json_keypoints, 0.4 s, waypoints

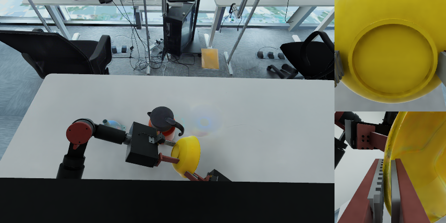R 204 -74 183, 53 82 21, 79 -39 -48, 4. L 276 -22 184, -10 -89 -44, -90 -11 43, 70. Base. Head 0 60. Camera 109 3 734, 52 0 -86, 1 -100 1
{"right": {"points": [140.2, -172.3, 157.8, 194.3, -69.0, 188.5, 213.4, -78.4, 176.9]}, "left": {"points": [287.9, 85.4, 237.3, 236.2, -26.9, 203.4, 316.8, -16.6, 165.2]}, "base": [0.0, 0.0, 0.000], "head": [0.000, 1.050]}

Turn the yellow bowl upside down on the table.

{"right": {"points": [140.7, -173.2, 157.0, 196.6, -70.7, 186.5, 212.3, -78.5, 177.0]}, "left": {"points": [286.1, 85.2, 239.4, 257.2, -23.9, 194.5, 291.7, -19.6, 178.1]}, "head": [0.000, 1.049]}
